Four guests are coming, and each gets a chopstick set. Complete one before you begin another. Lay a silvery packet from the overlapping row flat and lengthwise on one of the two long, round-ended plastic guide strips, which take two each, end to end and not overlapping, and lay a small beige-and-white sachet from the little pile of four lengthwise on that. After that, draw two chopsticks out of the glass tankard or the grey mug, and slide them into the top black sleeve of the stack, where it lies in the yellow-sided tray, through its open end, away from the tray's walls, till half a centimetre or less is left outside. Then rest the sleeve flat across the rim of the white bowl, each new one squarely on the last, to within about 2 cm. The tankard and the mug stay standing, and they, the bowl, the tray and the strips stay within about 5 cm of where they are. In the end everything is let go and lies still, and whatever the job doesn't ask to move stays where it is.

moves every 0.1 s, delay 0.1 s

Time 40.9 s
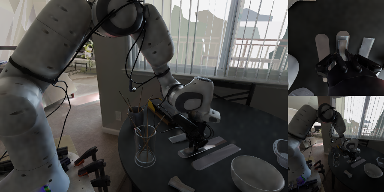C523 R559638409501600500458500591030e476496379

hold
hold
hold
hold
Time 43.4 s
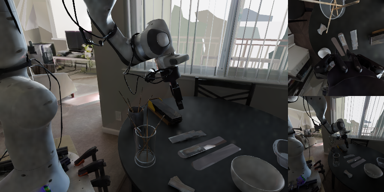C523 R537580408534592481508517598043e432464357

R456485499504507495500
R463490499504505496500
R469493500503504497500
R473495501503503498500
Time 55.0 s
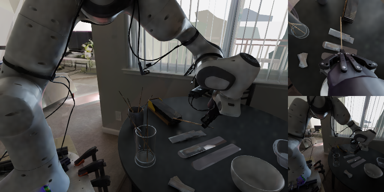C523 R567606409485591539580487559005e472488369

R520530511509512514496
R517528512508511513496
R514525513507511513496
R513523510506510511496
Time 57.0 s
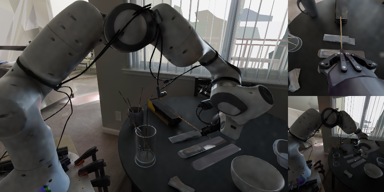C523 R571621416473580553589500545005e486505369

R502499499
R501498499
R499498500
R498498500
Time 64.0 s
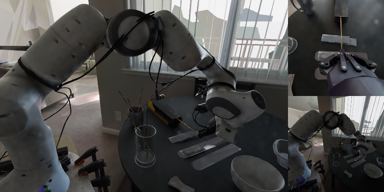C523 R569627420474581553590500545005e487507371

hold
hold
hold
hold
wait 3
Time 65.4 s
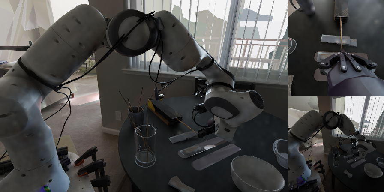C523 R569627421474581553590500545005e487508371

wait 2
R499500500
R498500501
R498499503
R497499505
R497499504
R498498503
R499498502
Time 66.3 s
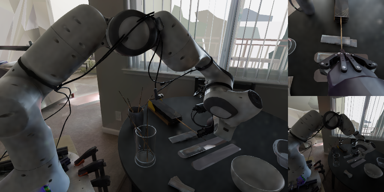C523 R568628422474581553589500545005e487507372

R499497501
R499497500
R499497500
R499497500
R499497500
R500497500
R500497500
R500497501
R499498500
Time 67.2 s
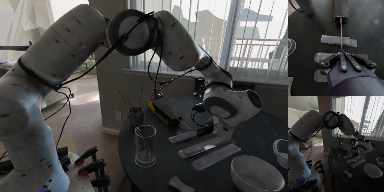C523 R568628422474581553590500544005e487507372

hold
hold
hold
hold
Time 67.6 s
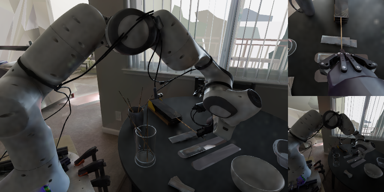C523 R568627422474581553590500544005e486507372

hold
R499499502
R499498504
R496498508
R494498513
R493499516
R493499517
R495500512
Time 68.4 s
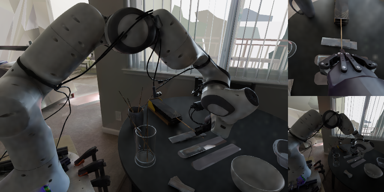C523 R566627425474581553589500545005e486506373

R496500510
R496500509
R496500509
R496500510
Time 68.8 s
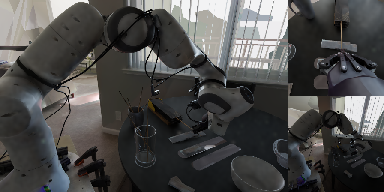C523 R565627429474581553589500545005e485506375

R496500510
R496500510
R497500508
R498500506
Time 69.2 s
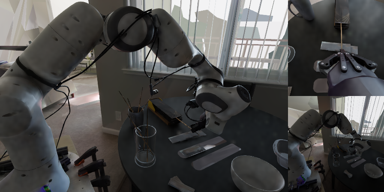C523 R563627431473581553589500545005e484505375

R500499503
hold
hold
hold
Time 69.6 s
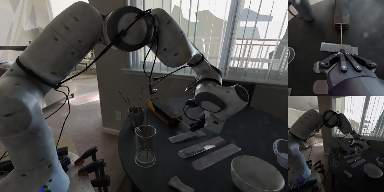C523 R563627432474581553590500545005e484505376

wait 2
R500500500501501500520
R500500500501501500520
R505503489498500499518
R509506479495500498509
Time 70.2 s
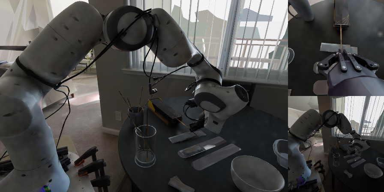C523 R563627432474581553590500544020e484505376

R513509470493499497500
R514511465491499497500
R511510470492498497500
R510511474493498498500
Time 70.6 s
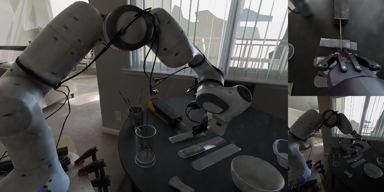C523 R567628426478584550591499542024e484505375

R508511478493498498500
R508511480494497498500
R507511482494497499500
R507511484494497499500
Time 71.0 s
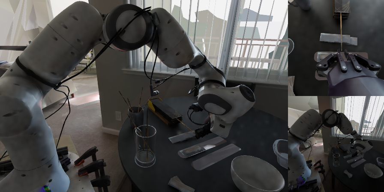C523 R569629421479586547591499542024e484505375

R506510486495498499500
R505512490496498499500
R504515494496498500500
R502517496496498500500
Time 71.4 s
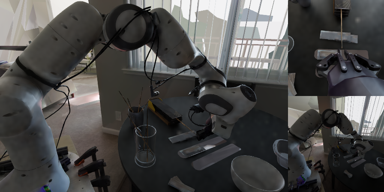C523 R569630419480587545591499542024e484505375

R503515496497498500500
R503513497497497500500
R504510498497497500500
R504508498497497499500
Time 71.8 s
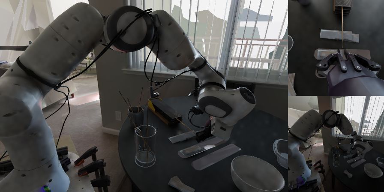C523 R569632418480587544591499542024e485506375

R505508498497497499500
R505508498497497499500
R504507499498498500500
R504506499
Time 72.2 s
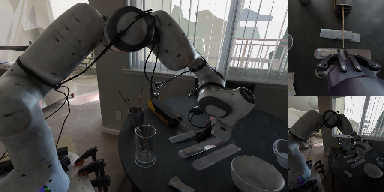C523 R569632418480588543590500544024e485506375

R504504499
R502501499
hold
R500498499
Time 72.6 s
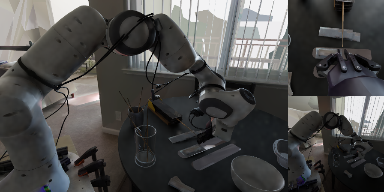C523 R570634418480588542590499544024e486508375

R498498499
R497498500
R497498500
R497498500
R497498500
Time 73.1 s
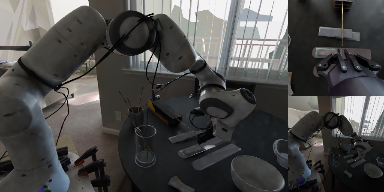C523 R571634418480588542590500544024e486508375

R498498500
hold
hold
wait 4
R498499503500500499476
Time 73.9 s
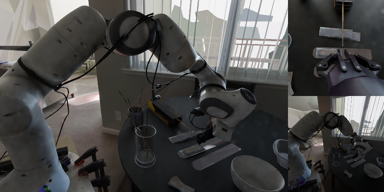C523 R570634418479588542590500544024e486508376

R497499506500500499476
R495499510500500500479
R494499512500500500489
R493499513
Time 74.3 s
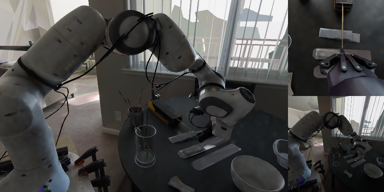C523 R570633419479588542589500545001e485508376

R492499514
R491499515
R490499516
R489499517
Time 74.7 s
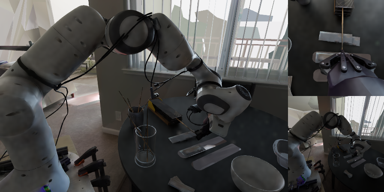C523 R568633424478588541589501545000e484508378

R489499518
R490499517
R492500516501502498500
R494500513501502498500
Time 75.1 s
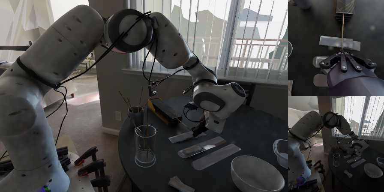C523 R565632429477588541589502546000e483507380

R496501509501503498500
R496501508501503498500
R496501508501503498500
R496501509501502498500
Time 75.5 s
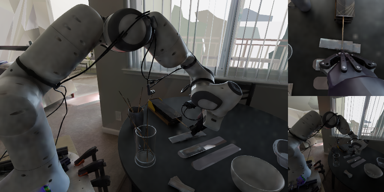C523 R564632431477588541589502546000e482506381

R496501509501502497500
R497501509500502497500
R497501506500503497500
R498501504501503498500
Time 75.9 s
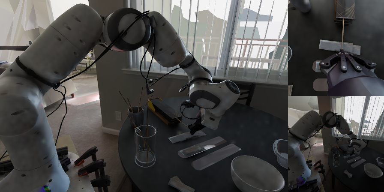C523 R563632433477589540589502546000e482506382

R499501502501502498500
R499501501501502498500
R500501501501502498500
hold
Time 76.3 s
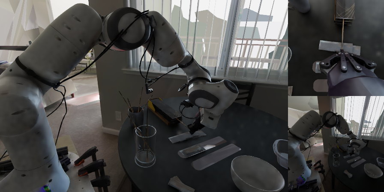C523 R562632434478589540589501546000e481506382

R499500502
hold
hold
hold
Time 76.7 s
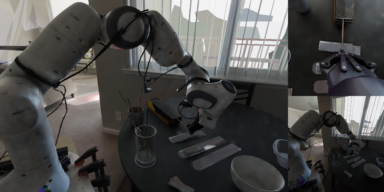C523 R562632434480589541590500544000e481505382

hold
hold
hold
hold
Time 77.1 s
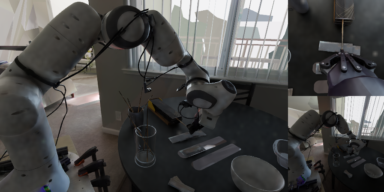C523 R562632434480589541590500544000e481505382

hold
hold
R499500502499502499500
R498500504498504499500
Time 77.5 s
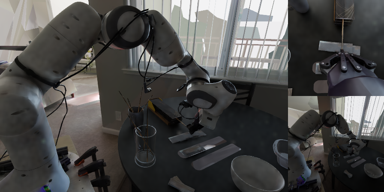C523 R562632434480589541590500544000e481505382

R496499507496504498500
R494498511493504498500
R491497514490503497500
R490497516488502496500
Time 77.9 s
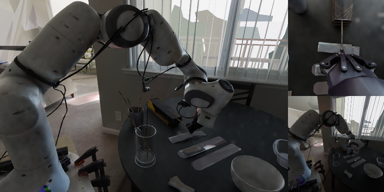C523 R562632436483590541591498542000e480504383

R490498514486502496500
R490499512485501496500
R492499509485501496500
R494499506486501496500
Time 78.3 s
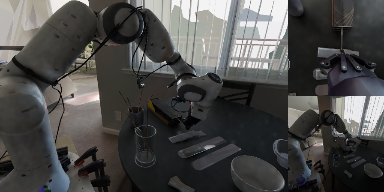C523 R559632443487594533591498542000e475503389

R496499503488502496500
R498499499491502497500
R498499498491502497500
R498499499491502497500
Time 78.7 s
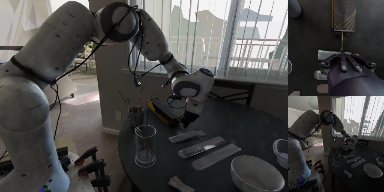C523 R557632446490596526591499542000e472502393

R498499500491501497500
R497498501492501498500
R498499501492501498500
R500499499493501498500
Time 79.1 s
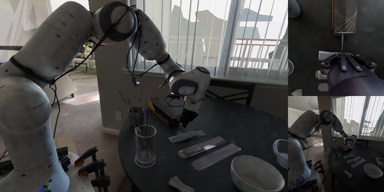C523 R556632447491597521591499542000e470502395

R501499497494501498500
R502499496495501498500
R502499496496502498500
R502499496496502499500
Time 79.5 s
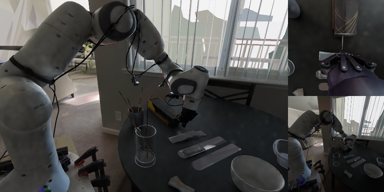C523 R556631448492598520591499542000e470502396

R501500496496501499500
R501500497496501499500
hold
hold
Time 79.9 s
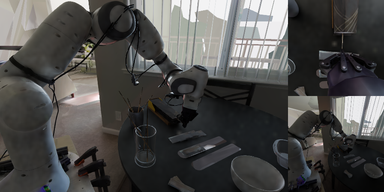C523 R556631447493598517591499541000e469502396

hold
hold
hold
hold
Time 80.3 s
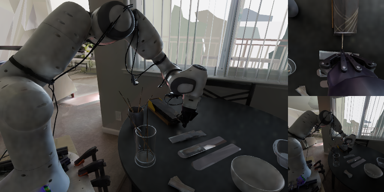C523 R556631447494599516591499540000e468502397

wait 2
R499500502499499500500
R499500504498499499500
R497500508495499498500
R495500512493499497500
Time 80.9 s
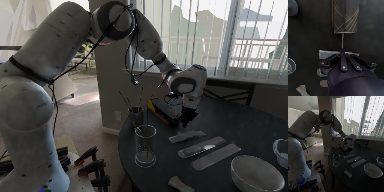C523 R556631447494599515591500541000e468502397

R494500516492499496500
R494500519491499496500
R496501519491499496500
R498501519490499496500
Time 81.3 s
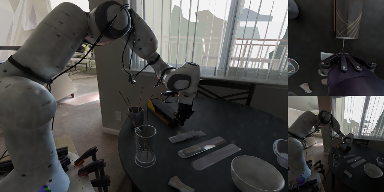C523 R553631451497600507591500542000e464502401

R499502518493498497500
R499502516496498498500
R500502514
R501501511
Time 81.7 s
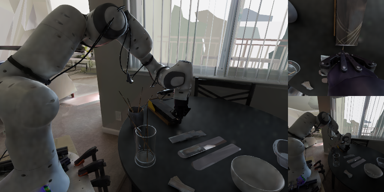C523 R551631456501600501590499544000e461504405

R501500510
R501500510499499501500
R500501510
R500501510
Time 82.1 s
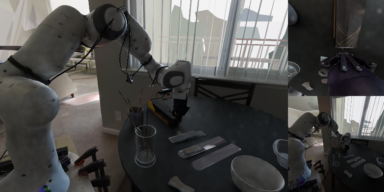C523 R550631458501600501590498544000e461504406

R500501508
R501501507
R501501505
R501501504
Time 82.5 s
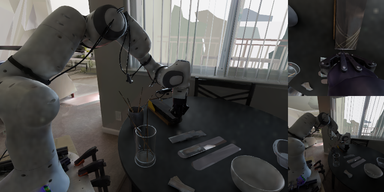C523 R550631459501600501589498545000e460505406

R501501504
R501501504
R502501503
R502501502
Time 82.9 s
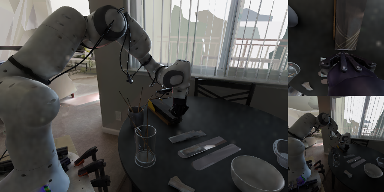C523 R550631460501600500589499545000e461505406

R502501501
hold
hold
hold
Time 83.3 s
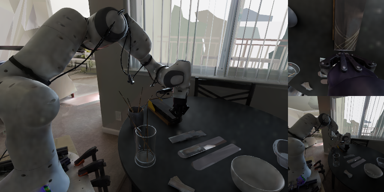C523 R550631460500600500589500545000e461507407

hold
hold
R502494493500500500540
R505489487500500500540
R502469483497495498539
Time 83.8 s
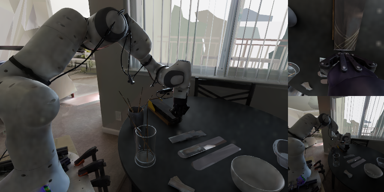C523 R551631459501600500589500545008e461506407

R496451482495490496530
R483432491492486495521
R468421498491483495512
R457418505490481495500
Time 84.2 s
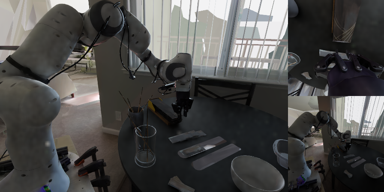C523 R554619456507599493586498552041e457501405

R452421507489481496500
R447427508488482496500
R446432508488483497500
R440440510488483497500
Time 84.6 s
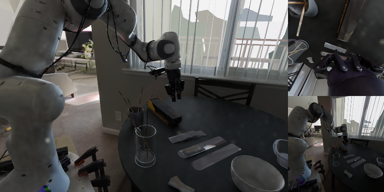C523 R544595460516597482574500567043e445489402

R435447512488483498500
R441463509490486499500
R451478505493489500500
R463491501495492500500
